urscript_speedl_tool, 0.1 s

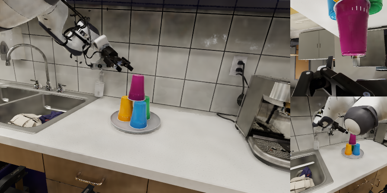R -83 91 722, 75 47 -47, 52 1 85, 87. Camera 476, 3 29 96, 100 -9 0

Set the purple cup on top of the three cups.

halt
